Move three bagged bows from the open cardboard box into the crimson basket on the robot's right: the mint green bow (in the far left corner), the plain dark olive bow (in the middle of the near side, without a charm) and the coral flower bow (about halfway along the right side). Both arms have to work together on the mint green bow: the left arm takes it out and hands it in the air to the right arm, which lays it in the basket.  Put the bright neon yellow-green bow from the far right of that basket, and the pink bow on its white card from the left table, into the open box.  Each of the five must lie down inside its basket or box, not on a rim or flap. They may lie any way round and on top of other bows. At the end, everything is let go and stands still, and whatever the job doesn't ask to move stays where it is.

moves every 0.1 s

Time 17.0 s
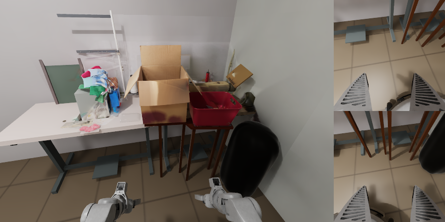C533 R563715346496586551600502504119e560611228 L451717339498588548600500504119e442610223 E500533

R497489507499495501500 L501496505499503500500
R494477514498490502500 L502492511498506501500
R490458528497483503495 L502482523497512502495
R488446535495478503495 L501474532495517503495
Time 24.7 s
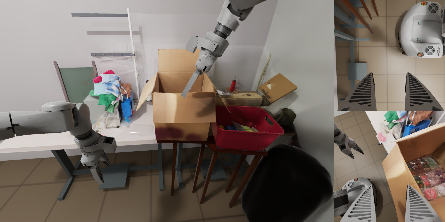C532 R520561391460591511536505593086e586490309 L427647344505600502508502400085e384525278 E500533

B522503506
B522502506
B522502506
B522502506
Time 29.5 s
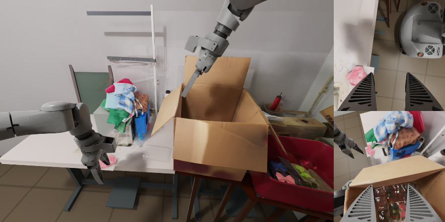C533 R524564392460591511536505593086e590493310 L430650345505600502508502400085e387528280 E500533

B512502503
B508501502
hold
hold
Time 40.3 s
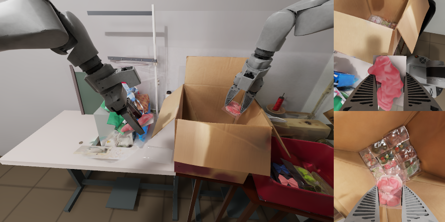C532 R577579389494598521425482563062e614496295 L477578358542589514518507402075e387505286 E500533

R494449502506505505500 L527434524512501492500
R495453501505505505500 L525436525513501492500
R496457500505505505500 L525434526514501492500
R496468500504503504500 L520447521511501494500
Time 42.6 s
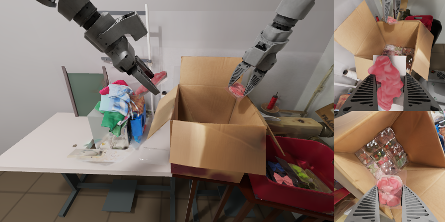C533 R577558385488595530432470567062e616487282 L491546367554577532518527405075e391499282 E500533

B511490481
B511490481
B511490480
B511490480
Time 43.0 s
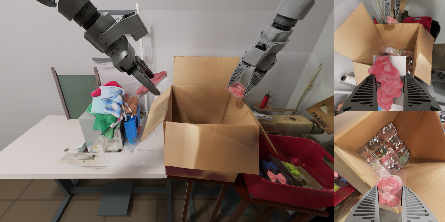C532 R577556386488595530432471567062e617485283 L491544368554577533519527406075e391497283 E500533

B511490480
B511490480
B510490481
B510490481
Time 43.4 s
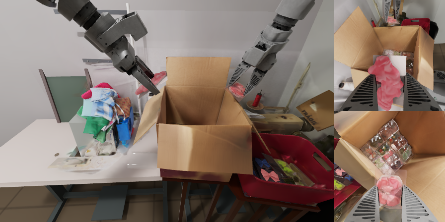C533 R577559383489595530432471568062e616487280 L491547365554577532518527405075e390500281 E500533

B510491481
B511491481
B511491480
B511490480
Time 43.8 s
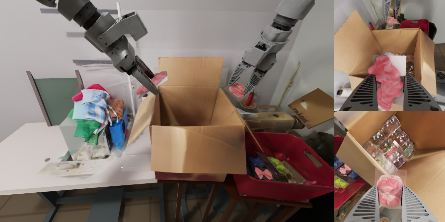C532 R582556386488595530432471567062e622485282 L497544367554577533519527406075e397497282 E500533

B511490480
B511490480
B511490480
B511491481
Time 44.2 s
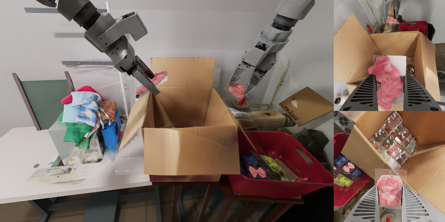C532 R575558384489595530433471568062e613487281 L489546367555577532518527405075e388499282 E500533

B511491481
B511491481
B511490480
B511490480
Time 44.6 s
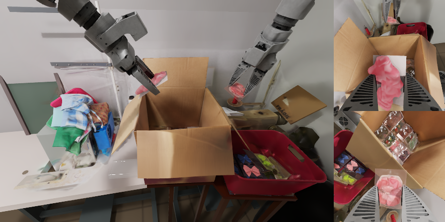C532 R576561386488595530432470567062e616490283 L490549367554577533519527406075e390502282 E500533

B511490480
B511490480
B511491481
B511491481
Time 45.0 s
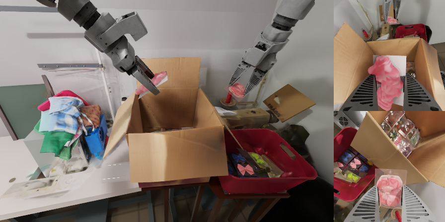C532 R574560382488595530432470567062e614489279 L488549363554577533519527406075e389501278 E500533

B511491481
B511491480
B511490480
B511490480
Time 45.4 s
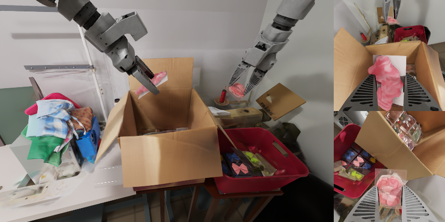C532 R577559385488595530432470567062e617488282 L491547367554577533519527406075e391500282 E500533

B511490480
B511491481
B511491481
B511491481
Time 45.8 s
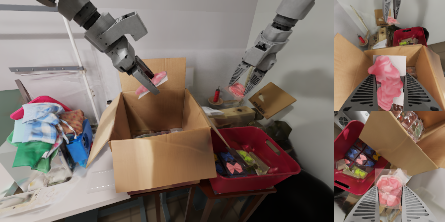C533 R578559386488595530432470567062e618487283 L492547367554577533519527406075e393500282 E500533

B511491480
B511491480
B511491480
B511491480
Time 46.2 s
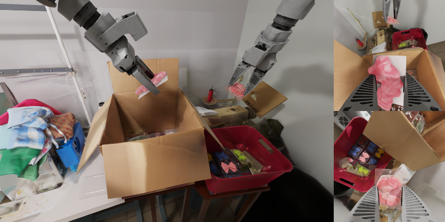C532 R571558385488595530432470567062e611487282 L485546366554577533519527406075e386499280 E500533

B511491480
B511491481
B509493486
B506495492
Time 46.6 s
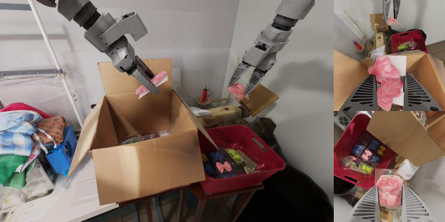C532 R573556385488595530432470567062e613485282 L487545366554577533519527406075e387498280 E500533

B504497496
hold
hold
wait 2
R497511498498496500500 L496512500499501502500
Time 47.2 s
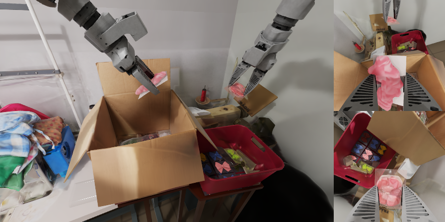C532 R572557384488595529431471566062e613486282 L486545366554578533519527405075e387498280 E500533

R494522495497492500500 L491524499498501503500
R490544491495487501500 L485543498497501506500
R486558488494483502500 L480558498496501508500
R487566485493483502500e500524520 L478565497495502509500
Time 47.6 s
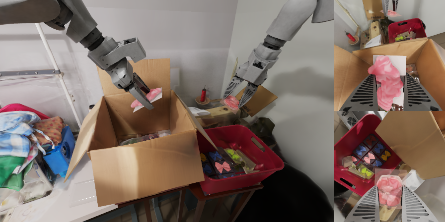C532 R568573381482596521420473553062e613492287 L480563366547584528516524404075e386501281 E500533

R488566484493484502500 L478565497495502508500
R494568484493486501500 L479564497495502508500
R496569484494489502500 L479564496496502509500
R497569484494491502500 L480565495496503510500
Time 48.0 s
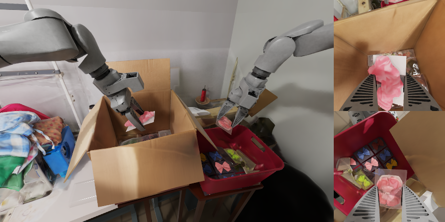C532 R565595377477597512412474540062e612501293 L472586365538590523512520403075e386506284 E500533

R498568484495493502500 L480565496496503510500
R494568487496495501500e502538511 L482565495496502512500
R490567489497496501500e500538511 L483565494497502514500
R485569489497499501500 L485565493497502516500
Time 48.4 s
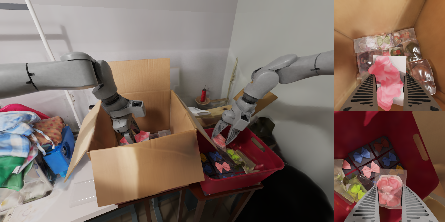C532 R562623373474597505409474534062e612515299 L463615363519597517505516401075e391513292 E500533

R480567492498500500500 L485565492498502517500
R479559495 L489559494499502515500
R483555495499499499500 L491555494498502513500
R491539496 L496538497499501507500
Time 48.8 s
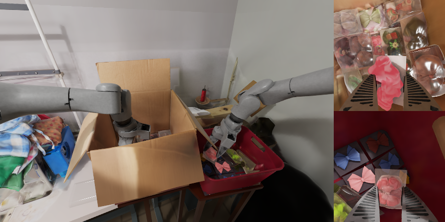C532 R555645371475597504409475533062e608524303 L458638360501599514500514401075e400519303 E500533

R497525497e496518504 L500523499
R500511500e499512501 L499511500
R504507498 L499504500
R503503500
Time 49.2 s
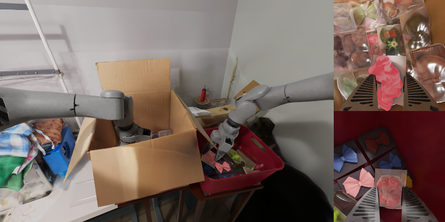C532 R554649370475597504409475533062e608528304 L458642359500599513500513401074e401521304 E500533

R502502500
R502502500
R502502500
hold
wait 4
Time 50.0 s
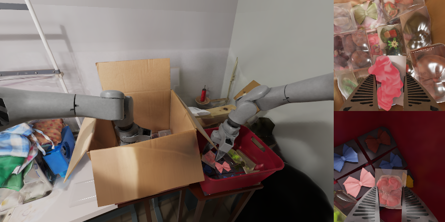C532 R554649370475597504409475533062e608528304 L458642360500599514500514401074e401521304 E500533

R500500500500500500520 L500500500500500500520
R500500500500500500520 L500500500500500500520
R500500500500500500513 L500500500500500500513
hold
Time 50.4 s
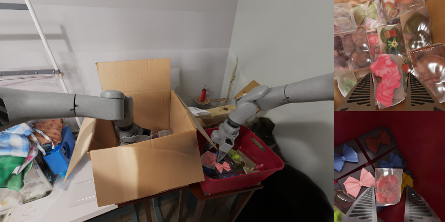C532 R554649370475597504409475533080e608528304 L458642360500599514500514401093e401521304 E500533

hold
hold
hold
R503488500 L500496500
R506475499 L500492499
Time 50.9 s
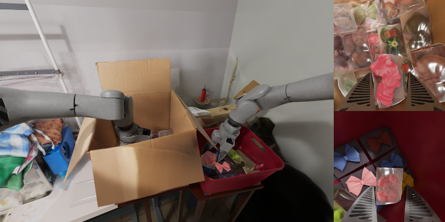C532 R556647371476597504409476533080e609527302 L458641360500599514500514401093e401521304 E500533

R505452501500508503500 L501484499
R505438503500516506500 L500479499499498500500
R505429509501521507500 L501484504496494499500
R504426510501523508500 L502492508494491499500
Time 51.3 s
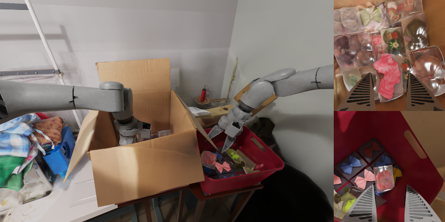C532 R557624371470595509421470553080e616519293 L458636361500599511505511401093e402518304 E500533

R499426507501521508500e521492465 L502498512494489498500
R494427505501518508500e518496468 L503501512493489498500
R486431499501515508505 L502503512493489498500e522496513
R480431497502512507505 L504502515493489498500e525494513
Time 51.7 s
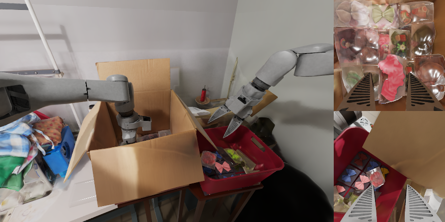C532 R554597371464592516439463570083e623515282 L458636366502600501521501402093e409518309 E500533

R473430495502509507507 L502497524497491500500
R471430494501508508505 L501496525498492500500
R470432493501508507506 L500495528500493501495
R471433492502508507505 L498494532501494501495
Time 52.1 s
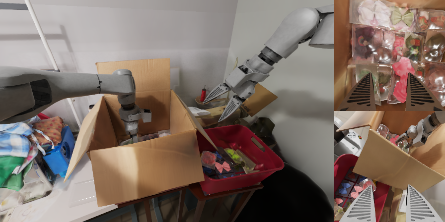C532 R543570368457587522453457577089e624509278 L457635377501600500532500405090e418517314 E500533

R470433491502507507507 L497492536503495502494
R470433491501507507505 L496491539504496503494e533492509
R471434490501507506506 L498497531503497503494e530494507
R471435490501507506505 L502499526504498501494
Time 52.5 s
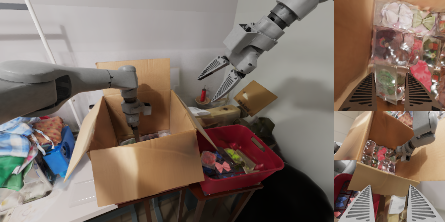C532 R531544364450583527466453581096e622500277 L454634391497600504537505407081e429516317 E500533

R477448492501506505505 L502507512502499500494
R483461495501504503500 L501511503
R491480498 L501507500
R497492499 L501502500e505498501
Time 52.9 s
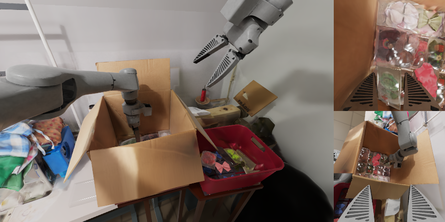C532 R525532363449580530471451582099e620494277 L454636392497600505538506408076e431518318 E500533

R499498499 Le505496500
R499499499 L503497502
R499499499 L503498501
R499499499 L502499499
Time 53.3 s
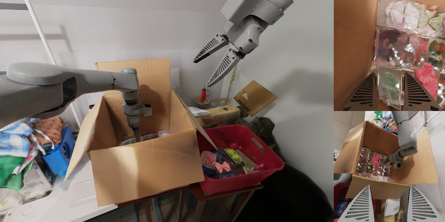C532 R525531363449580530471451582099e620494277 L454637393497600506537506407076e432517318 E500533

hold
hold
hold
hold
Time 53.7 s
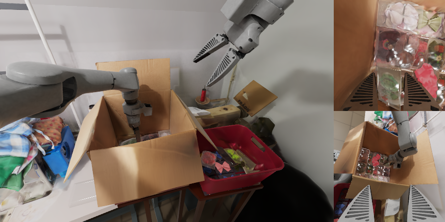C532 R525531362449580530471451582099e620494276 L455636392498600505537506407076e432517318 E500533

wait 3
L496506501
L493513501
L494518501
L496519500
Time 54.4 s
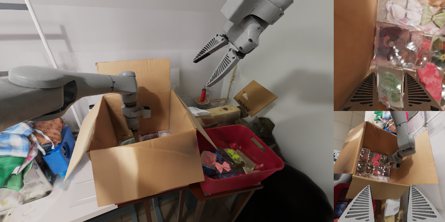C532 R525531362449580530471451582099e620494276 L453641393498600505538506408076e432519318 E500533

L499514500
L500508501
L501503502
L501501502
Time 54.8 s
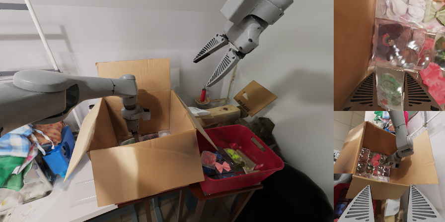C532 R525531362449580530471451582099e620494276 L452644392498600505538506408076e432521318 E500533

hold
hold
hold
L500501500
L500502500
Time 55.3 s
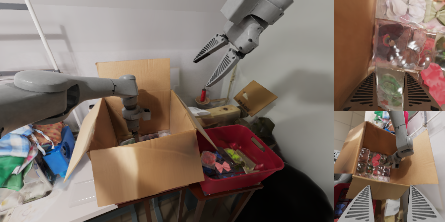C532 R525531362449580530471451582099e620494276 L452644393498600505538506408076e432522318 E500533

L500503500
L500503500
L500502500
L500502501
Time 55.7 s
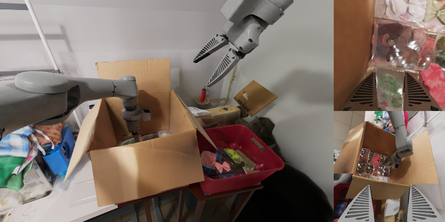C532 R525531362449580530471451582099e620494276 L453645393498600505538506408076e432522318 E500533

L500502501e506500501
L500500500
L500500500
hold
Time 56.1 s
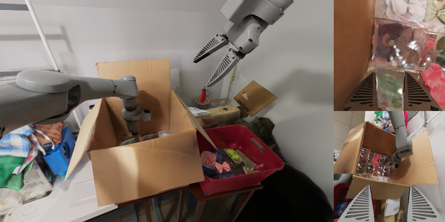C532 R525531362449580530471451582099e620494276 L453645393497600506537506407076e433521318 E500533

hold
hold
L500502500
L500502500500500500495
L500501500500500500495
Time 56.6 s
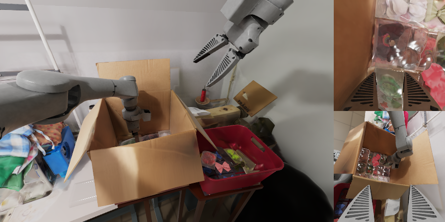C532 R525531362449580530471451582099e620494276 L452645393497600506537507408073e433521319 E500533

L500501499499500500494
L500502498499500500494
L501502499500500500494
L501502499500500500494
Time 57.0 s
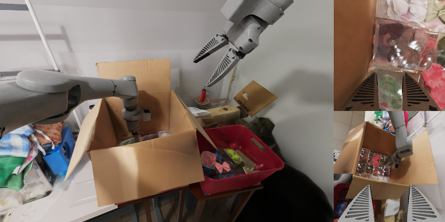C532 R525531362449580530471451582099e620494276 L452645394497600506537507408068e433521319 E500533

L501502498499500500495
L501502498499500500495
L501502499499500500507
L501502499
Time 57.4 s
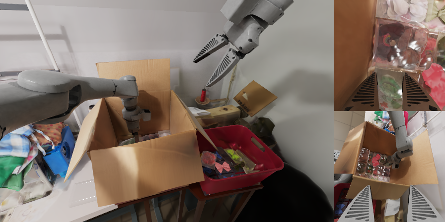C532 R525531362449580530471451582099e620494276 L452645393497600506538506408068e434521319 E500533

L501502499
L500502499
L500502499
L500502499
L501502499
L501502499
L505492495
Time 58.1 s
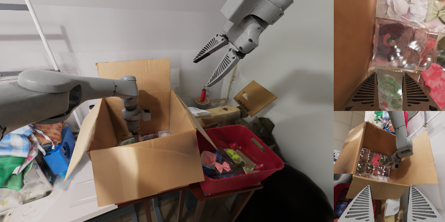C532 R525531362449580530471451582099e620494276 L453645393497600505538506408068e434521318 E500533

L510483492
L515472493502507502500
L519467494504513503500
L520466495505519505500
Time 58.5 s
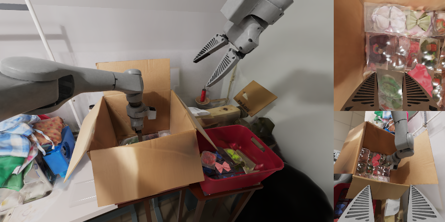C532 R525531362449580530471451582099e620494276 L460636388495600507525508404068e431513317 E500533

L520467497506522506500
L522467496506523506500
L522467496506523507500
L520468497506523507500
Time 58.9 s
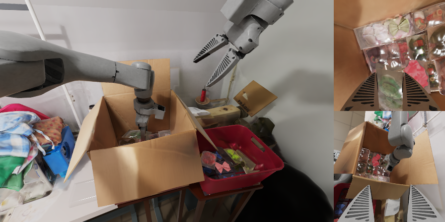C532 R525531362449580530471451582099e620494276 L468624385490598516493516401068e430503314 E500533

L520468497506523507500
L518468497507523507500
L517468497507523507500
L515469497506523507500
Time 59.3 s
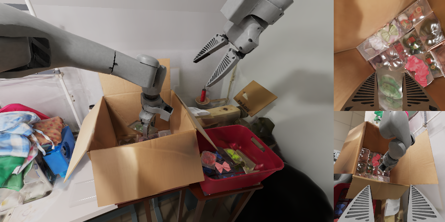C532 R525531362449580530471451582099e620494276 L474613382487595528460521410068e431493310 E500533

L513469498506523508500
L511471499507523508500
L511472499507523507500
L510475500506523507500
